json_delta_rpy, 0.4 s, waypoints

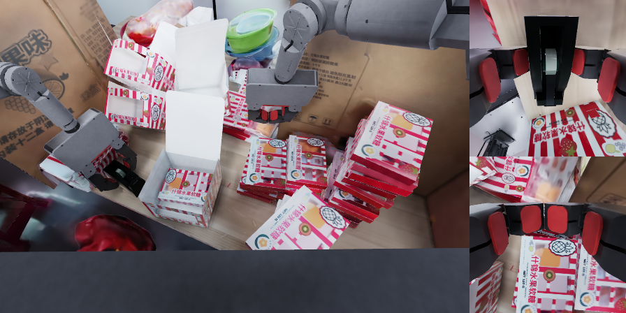R 720 -121 206, 40 -3 -92, -8 -100 0, 1. L 584 447 48, 4 -6 -100, 82 -56 7, 44. Base. Head 0 54. Camera 137 0 801, 58 1 -82, -1 -100 -1

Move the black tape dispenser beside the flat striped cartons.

{"right": {"position": {"x": 0.2, "y": -0.3, "z": 0.0}, "rotation": {"roll": 0.1, "pitch": 0.0, "yaw": 0.1}, "grip": 0.00}, "left": {"position": {"x": 0.9, "y": 2.0, "z": -4.5}, "rotation": {"roll": 0.1, "pitch": 0.6, "yaw": -0.3}, "grip": 0.33}, "head": {"pan": 0.0, "tilt": -0.1}}
